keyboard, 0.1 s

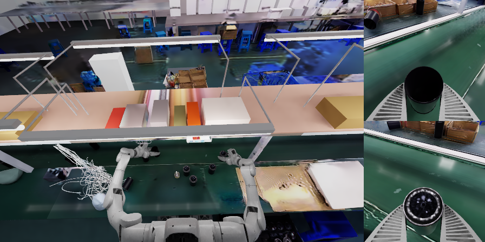R 335 1222 647, -32 72 62, 89 0 46, 73. L -286 1211 696, 55 70 45, 72 -14 -68, 73. Camera 1320, -2 75 66, 100 3 0

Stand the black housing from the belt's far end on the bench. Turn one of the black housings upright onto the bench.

R> r2 s2 x41 L> d3 r3 s2 k1 l1 x41
